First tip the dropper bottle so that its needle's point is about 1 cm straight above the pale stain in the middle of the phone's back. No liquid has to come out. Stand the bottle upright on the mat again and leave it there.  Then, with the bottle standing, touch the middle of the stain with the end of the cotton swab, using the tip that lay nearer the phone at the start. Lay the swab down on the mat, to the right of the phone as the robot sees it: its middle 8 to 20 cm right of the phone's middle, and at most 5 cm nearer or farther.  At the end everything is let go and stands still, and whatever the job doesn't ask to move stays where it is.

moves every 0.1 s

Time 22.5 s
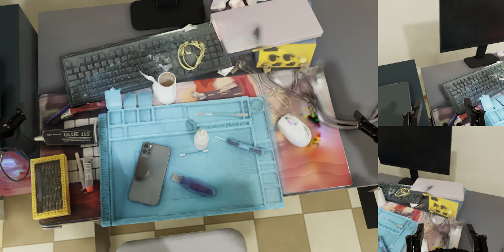C571 R598704334454525585588502548070e588723218 L403707337516528595599498483071e426731214

R494503498500499500500
R489505497500498500500
R476512493500495500500e501493480
R466516490500493499500e501490473
R452526485498490499500
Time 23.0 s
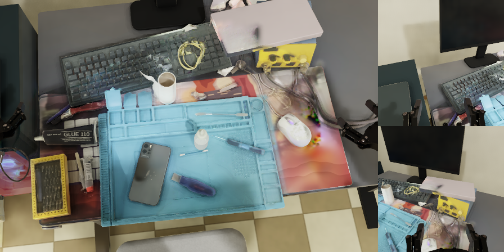C571 R588709332448525582584501554070e587721211 L403707337516528595599498483071e426731214

R443528483498488499500
R439531484499488500500e492492476
R440531486499488500500e496490477
R442534487498489500500
R444532491499490500500
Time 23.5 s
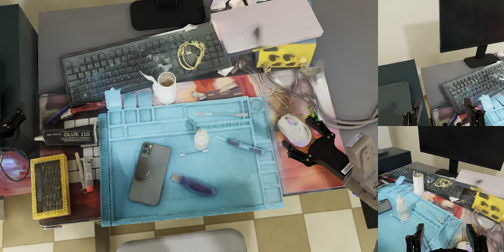C571 R559724326433527570572500569070e583719203 L403707337516528595599498483071e426731214

R444532493499491500500
R443533495499491500500e496501500
R444533496500491501500e497503503
R444533495499491500500
R453527496499493500500
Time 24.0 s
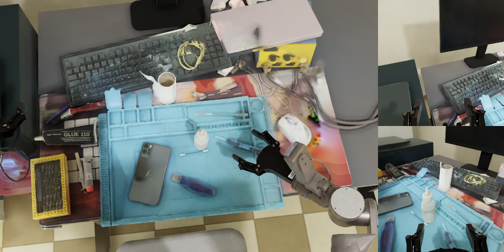C571 R532740323424528559561500579070e580721203 L403707337516528595599498483071e426731214

R460521497500493501500
R474515499500496501500
R482510500500497501500
R492504500
R497501501
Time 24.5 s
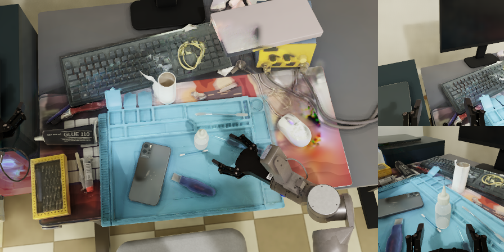C571 R522746323420527554556500583070e578723206 L403707337516528595599498483071e426731214

hold
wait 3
R493504504
R487507508
R478510514500500500495
R473513517500501500495
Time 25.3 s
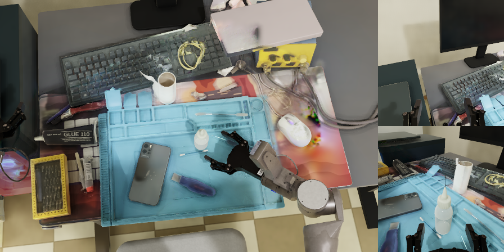C571 R516750327421528554556500583068e576725210 L403707337516528595599498483071e426731214

R473511517500500501491
R476508515500500501493
R485504512501500500492
R490502507500500500495
R497501504500500500464
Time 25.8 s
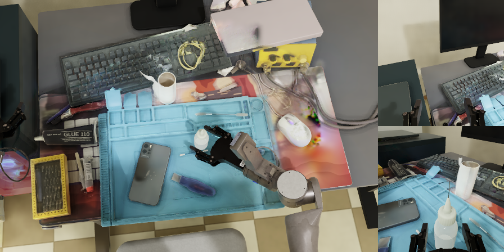C571 R508753332421528554556500583051e571728216 L403707337516528595599498483071e426731214

R499500501500500500466
R500500500500500500478
R500500500500500500488
R500500500500500500488
R500499500500500500488
R500491500
R500484500
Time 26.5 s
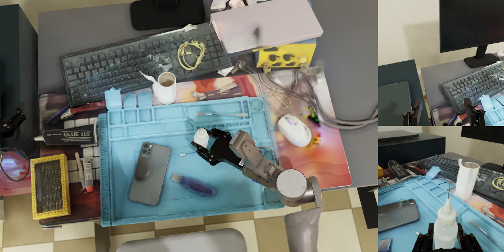C571 R508751332421528554556500583036e571729216 L403707337516528595599498483071e426731214

R500479500
R501479500
R501487500
R501495500
hold
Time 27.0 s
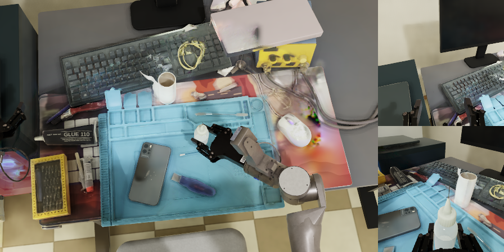C571 R507745332421528554556500583036e572728216 L403707337516528595599498483071e426731214

hold
R499499500503499498490
R497499499505498496490
R491498498510494492490
R487497498515491488490
R482495499521488484490
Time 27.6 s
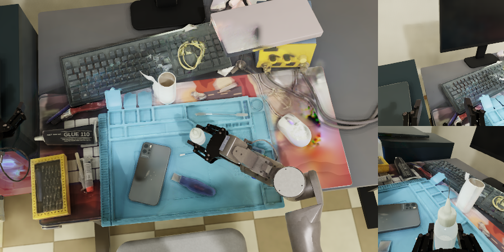C571 R504745332420530551546477586036e576728219 L403707337516528595599498483071e426731214

R479494498525486481490
R478493497526485480490
R478493497525485480490
R477492498526484479490
R476492498527484479490
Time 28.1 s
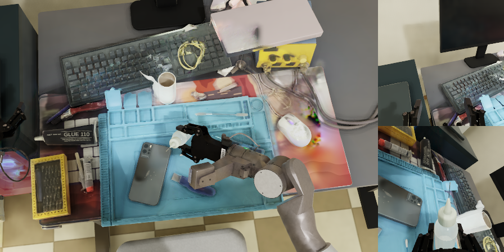C571 R494743330420539546506430571036e583727229 L403707337516528595599498483071e426731214

R476492498527484480490
R476493496527483480490
R476493497527482480490
R476495497527482481490
R476496498527481483490
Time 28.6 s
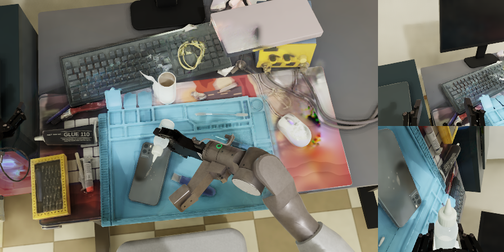C571 R483741329423547542460412526036e587725242 L403707337516528595599498483071e426731214

R476499497527479483490
R477502498527479483490
R477502498527479484490
R478502497526479484490
R479502498525480484490
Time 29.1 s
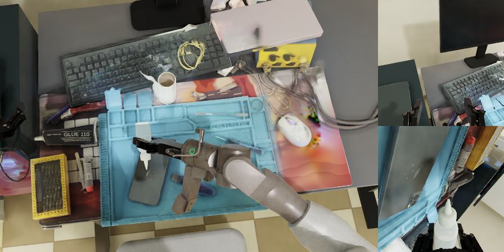C571 R472743327423552537437430466036e587722257 L403707337516528595599498483071e426731214

R478502498525480484490
R478502498526479484490
R480501498522482486490
R483501499518485489490
R487500498512490493490
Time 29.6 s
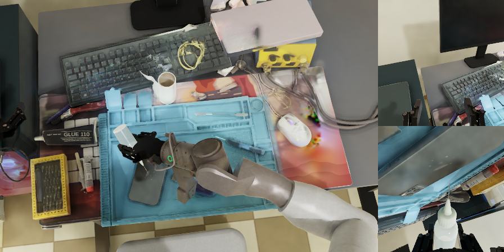C571 R463744327425557535440466427036e585717271 L403707337516528595599498483071e426731214

R493500499508494495490
R496499499504497498490
R498499500
hold
hold
R499501500
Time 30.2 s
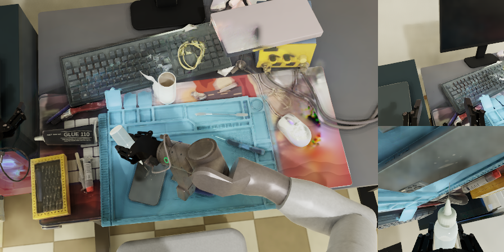C571 R462744326426557535442472423036e584716273 L403707337516528595599498483071e426731214

R499503499
R500505499
R501507498
R501507498
R502506499
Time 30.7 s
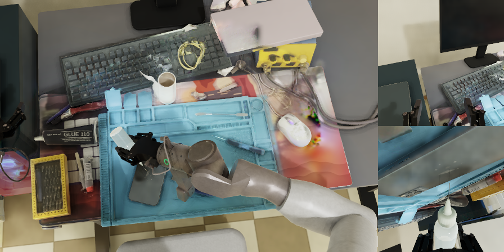C571 R461746326426557535442472423036e584716273 L403707337516528595599498483071e426731214

R501503500
R501502500
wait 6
R501498500
R501495499499501500490
R506490498493505504490
R511487497488509508490
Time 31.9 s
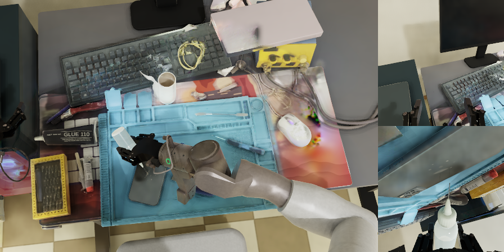C571 R463745325425557535440465428036e585717270 L403707337516528595599498483071e426731214

R520489495482514512490
R525492493477518515490
R528495491475521516490
R529496491474521516490
R529497489473521517490
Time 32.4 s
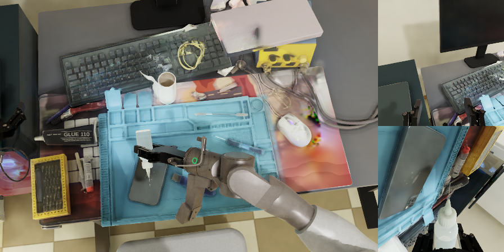C571 R475740322422550537439425473036e592721252 L403707337516528595599498483071e426731214

R530497491473521516490
R529497490473521516490
R529496491474521516490
R529498489473520517490
R529500489473519518490
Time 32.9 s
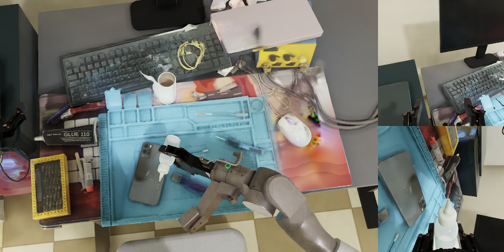C571 R489738317422545543467412533036e596720232 L403707337516528595599498483071e426731214

R529504490474517518490
R528506491474516519490
R529508492474516520490
R529509492474516520490
R530511491473516520490
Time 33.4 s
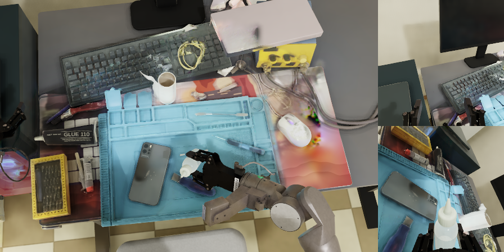C571 R503740313419537545511434574036e597716213 L403707337516528595599498483071e426731214

R530510491473517521490
R530511491473517521490
R530511491473516521490
R528512492475514519490
R526514493477513517490
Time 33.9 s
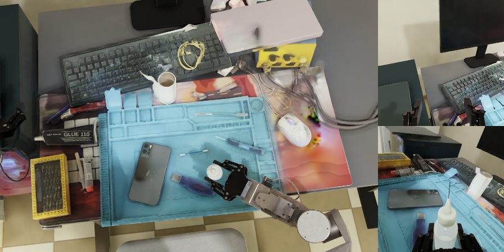C571 R516745308420529552550485585036e592711198 L403707337516528595599498483071e426731214

R518517495484510511490
R512519496490506507490
R505515498495503504490
R502512500
R500506501
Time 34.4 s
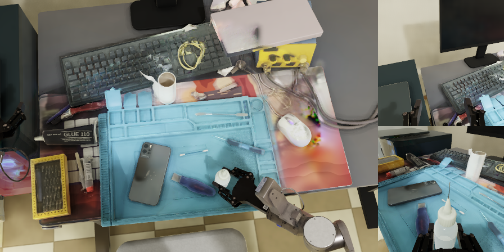C571 R520752307421529554557501582036e589711195 L403707337516528595599498483071e426731214

R500502501
R500499501501500500524
R499499501501500500524
R499499501501500500518
hold
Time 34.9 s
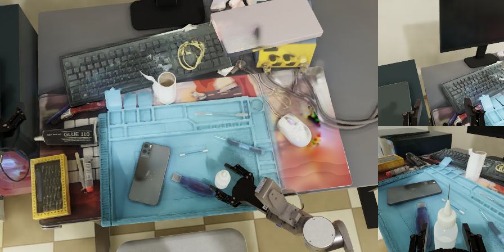C571 R520753307421529554557500582058e589711195 L403707337516528595599498483071e426731214

hold
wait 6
R505498497
R509496494
R519492487
R527489481
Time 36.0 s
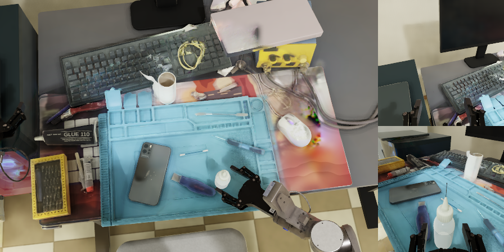C571 R525750304421528555557500582058e591708194 L403707337516528595599498483071e426731214

R528491488499496497500
R525493497498493495500
R516496519498487491486
R507500535498482488486
R501499550500479486479
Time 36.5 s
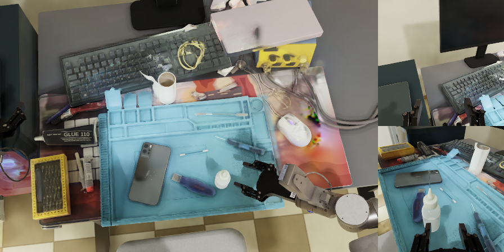C571 R533749309416541536539499592044e603707207 L403707337516528595599498483071e426731214

R498500554500478486486
R492501548500479486483
R487502540500481487489
R476504523500484490489
R470505512500487491494e495496550
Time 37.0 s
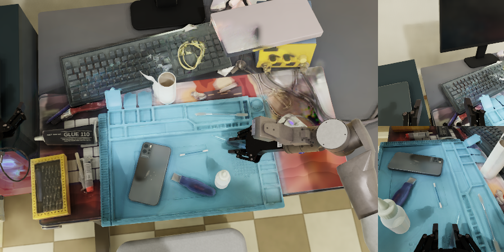C571 R526753326420560507506496600022e608710245 L403707337516528595599498483071e426731214

R464508501499487492492e492496544
R465510499499486492494
R466508498498488493493
R467506499499489494500
R476504500500492496500e492492528
